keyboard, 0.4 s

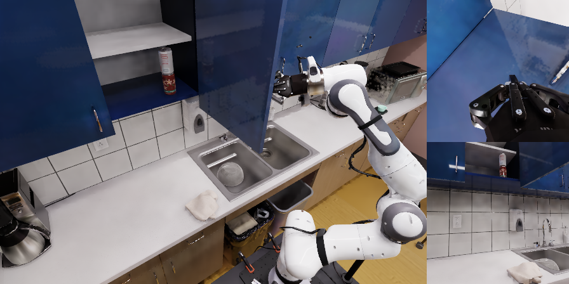R 175 424 842, -95 25 17, 5 69 -72, 0. Camera 1200, 0 62 78, 100 0 0

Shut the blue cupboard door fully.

> a62 s40 e5 x1
